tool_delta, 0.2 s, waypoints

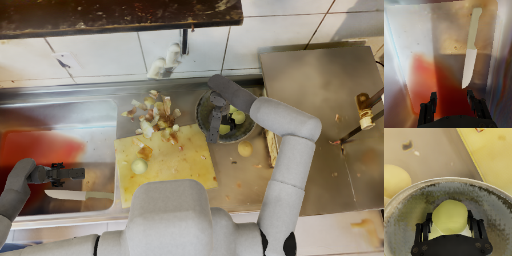R 133 1150 446, 13 99 -11, -95 16 28, 60. L -524 1193 254, -1 98 20, 6 20 -98, 55. Camera 1476, 0 93 36, 100 0 0

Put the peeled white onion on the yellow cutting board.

R500501444499499500459 L500500500500500500501
